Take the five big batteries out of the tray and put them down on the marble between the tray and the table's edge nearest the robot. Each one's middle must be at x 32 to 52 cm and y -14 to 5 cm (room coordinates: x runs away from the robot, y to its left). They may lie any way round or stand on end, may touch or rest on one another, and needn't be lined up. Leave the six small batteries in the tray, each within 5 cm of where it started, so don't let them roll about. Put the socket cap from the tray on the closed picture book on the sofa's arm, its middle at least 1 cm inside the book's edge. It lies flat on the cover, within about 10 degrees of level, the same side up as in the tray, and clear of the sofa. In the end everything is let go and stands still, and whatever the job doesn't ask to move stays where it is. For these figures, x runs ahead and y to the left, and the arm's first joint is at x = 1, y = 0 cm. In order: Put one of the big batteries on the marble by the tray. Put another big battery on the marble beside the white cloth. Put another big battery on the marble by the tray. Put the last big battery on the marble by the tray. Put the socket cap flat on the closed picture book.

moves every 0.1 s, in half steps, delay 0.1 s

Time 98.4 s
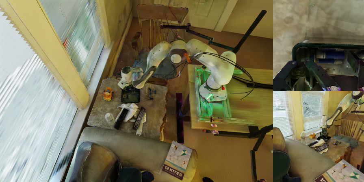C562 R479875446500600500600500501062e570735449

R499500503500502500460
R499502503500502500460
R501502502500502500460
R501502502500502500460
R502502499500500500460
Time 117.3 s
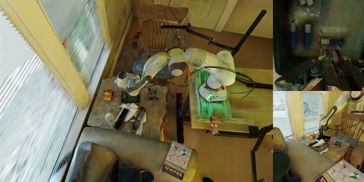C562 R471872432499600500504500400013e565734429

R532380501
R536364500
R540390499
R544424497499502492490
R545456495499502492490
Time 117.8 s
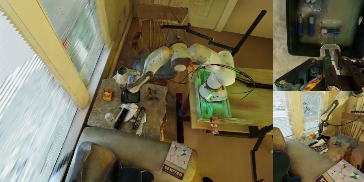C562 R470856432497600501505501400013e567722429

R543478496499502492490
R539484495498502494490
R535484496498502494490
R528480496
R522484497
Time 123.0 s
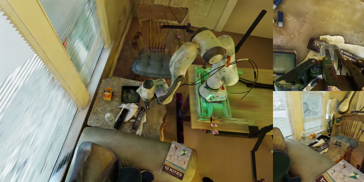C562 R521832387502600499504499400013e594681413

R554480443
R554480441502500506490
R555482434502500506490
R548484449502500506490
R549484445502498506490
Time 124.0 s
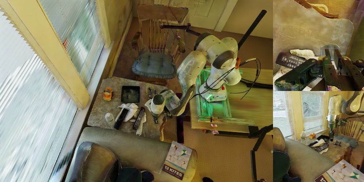C562 R536831360503600499503499400013e599679402

R550484436502500506490
R542484451502498506490
R543484447502498506490
R542484443502498506490
R545484434502500506490
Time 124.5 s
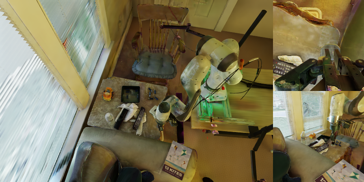C562 R543830347502600499503499400013e601679397

R536484445
R537486443
R536488441
R539490431
R532494446
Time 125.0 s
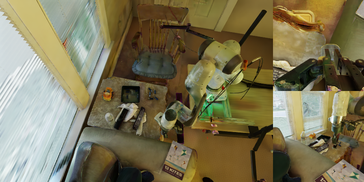C562 R550829334501600498503498400013e604679393

R535496441
R536500439
R539502429
R531502443
R532502440
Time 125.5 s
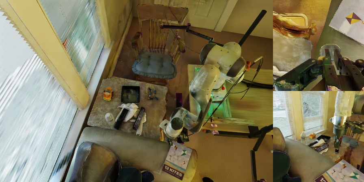C562 R557828321501600498503498400013e606680388

R533504438
R536504428
R528504441
R529508439
R529514437
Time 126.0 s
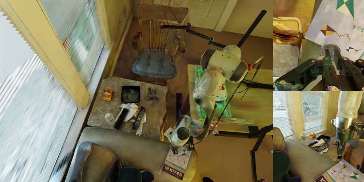C562 R564828308501600498503498400013e608683382

R530516434
R528516441
R523518450
R516518461
R510518469
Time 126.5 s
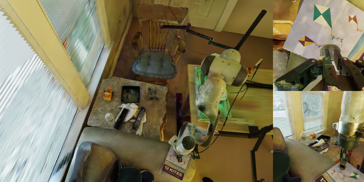C562 R570830296502600498503498400013e608686376

R506516475
R506514481503498503490
R505512483504498505490
R504510486504498505490
R504510488504498505490
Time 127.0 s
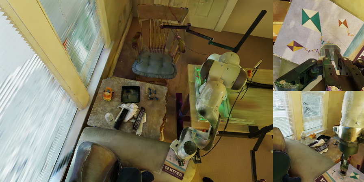C562 R572832291502600498503498400013e608690373

R504508488504498505490
R502508493504498505490
R499506498504498505490
R497504503506498504490
R496502506506498504490
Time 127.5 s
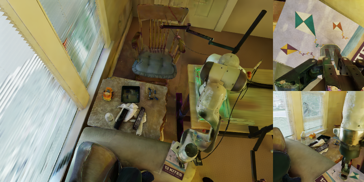C562 R574833288502600498503498400013e608691371

R496502506504498505490
R496500506
R498502505
R499500504
hold
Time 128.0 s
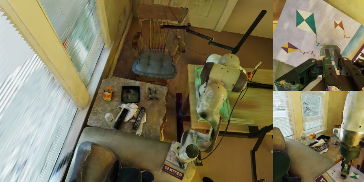C562 R573833288500600500504500400013e608691370

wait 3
R501506502
R501512502
R501512502
R503518501
R501520497
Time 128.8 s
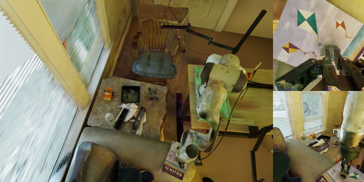C562 R573834289500600501504501400013e608692370

R501518496
R500520494
R497522492
R497520491
R496518489
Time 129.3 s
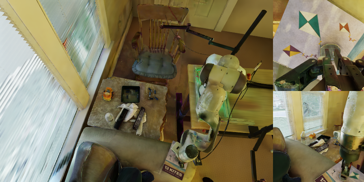C562 R574837290500600502504502400013e608693369

R496518489
R495516487
R500500500500500500490
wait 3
R500500500500500500523
R500500500500500500523
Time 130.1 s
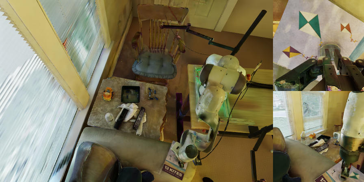C562 R574838290500600502504502400013e608693369

R500500500500500500522
R500500500500500500512
hold
hold
hold
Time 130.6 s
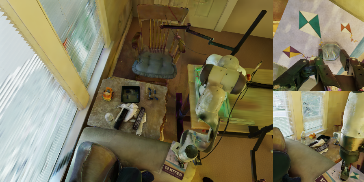C562 R574838290500600502504502400036e608693369

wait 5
R501488504
R501476508
R501450510
R502424512
R504398518
R508382523
R514382535
R520388546
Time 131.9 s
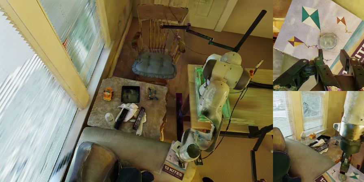C562 R572826290498600502503503400036e611687373

R520422544498498494500
R520454538498496494500
R518478528498496494500
R517492519499496492500
R517496511497496492500
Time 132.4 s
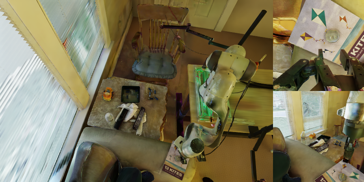C562 R572815295497600503502503400036e615680380

R513494508497496492500
R509492507498496494500
R504490505
R503492503
R503496501
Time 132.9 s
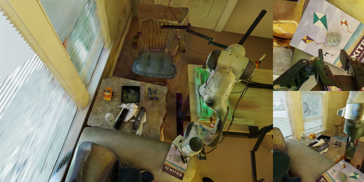C562 R574815296500600502503502400036e615679381

hold
hold
hold
hold
hold
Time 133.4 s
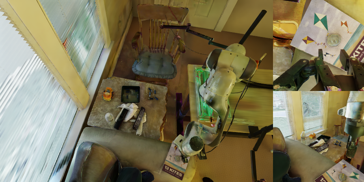C562 R574814296500600502504502400036e615679382

hold
hold
hold
hold
hold
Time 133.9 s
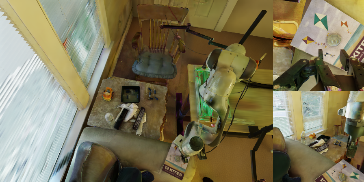C562 R574814296500600502504502400036e615679382

hold
hold
hold
hold
hold
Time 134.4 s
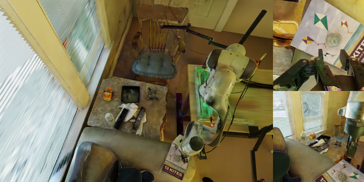C562 R574814296500600502504502400036e615679382

done
